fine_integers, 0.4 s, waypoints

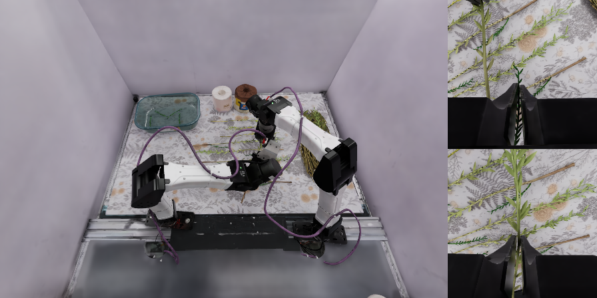R 335 -67 146, 37 -11 -92, -25 -97 2, 6. L 207 -58 139, 75 -33 -58, -43 -90 -3, 5. Camera -145 41 850, 51 7 -86, 9 -100 -3
33511,-6686,14584,29918,-3803,6018,634,20750,-5843,13925,25771,-6007,13496,458

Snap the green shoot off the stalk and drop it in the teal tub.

33565,-6621,14674,29933,-3819,6086,0,17154,-8242,15551,24994,-7073,13091,0
